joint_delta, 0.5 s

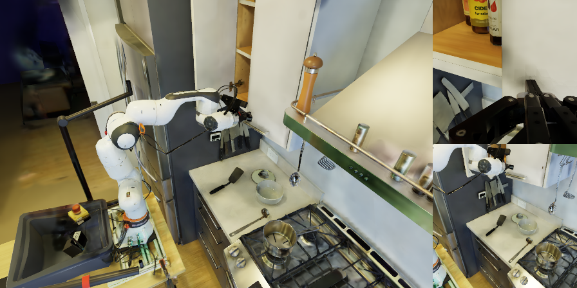R joints -12 -10 12 -115 89 155 87, 695 39 594, 88 40 -27, 41 -91 -1, 0. Camera -19 -980 1290, 36 72 -59, 89 -45 0

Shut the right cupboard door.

R504567508571497512489499
